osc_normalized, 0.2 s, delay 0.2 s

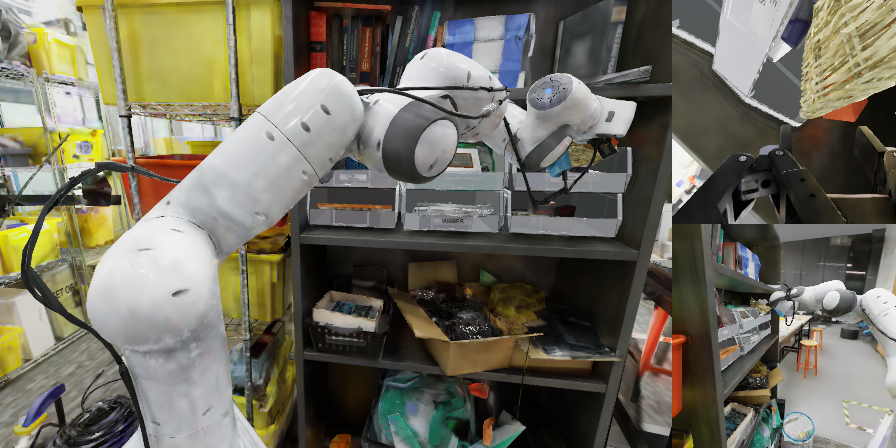R 928 -237 261, 95 -12 -28, 29 62 73, 49. Camera -98 -392 277, 66 71 -26, 73 -68 0

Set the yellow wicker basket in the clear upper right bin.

[-0.097, -0.011, 0.021, -0.019, 0.048, 0.040, -0.11]
